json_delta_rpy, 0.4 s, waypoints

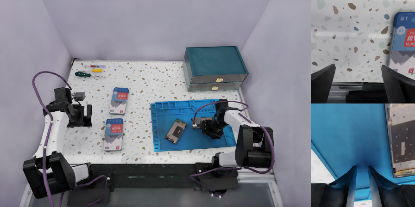R 183 -329 18, 4 21 -98, 97 -25 -2, 22. L 244 342 128, 36 -2 -93, -4 -100 0, 80. Camera -158 30 957, 51 -6 -86, -8 -100 2

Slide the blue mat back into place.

{"right": {"position": {"x": -9.4, "y": -13.6, "z": -1.9}, "rotation": {"roll": -0.3, "pitch": 0.1, "yaw": 0.7}, "grip": 0.26}, "left": {"position": {"x": 0.0, "y": 0.0, "z": -0.1}}}
